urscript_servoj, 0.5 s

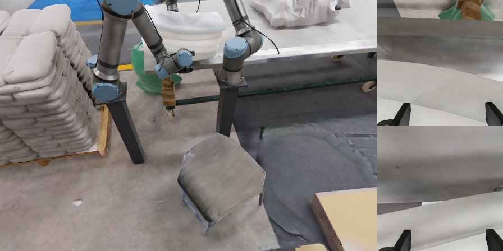R joints -55 -129 -81 -116 120 -339, 388 -77 100, -86 -2 -52, 0 -100 4, 88. L joints -170 -115 -135 2 150 -249, 174 -79 102, 88 -1 -48, -1 100 -4, 88. Camera -989 28 843, 63 -7 -78, -15 -99 -3
servoj([-0.9551, -2.2464, -1.4073, -2.0215, 2.0923, -5.9205]) # right
rq_move(0) # right
servoj([-2.9663, -2.0134, -2.3612, 0.0327, 2.6197, -4.3496]) # left
rq_move(0) # left

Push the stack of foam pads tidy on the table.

servoj([-0.9936, -2.3027, -1.3573, -2.0279, 2.0621, -5.9377]) # right
servoj([-2.9064, -2.1143, -2.3277, 0.2056, 2.5915, -4.2269]) # left
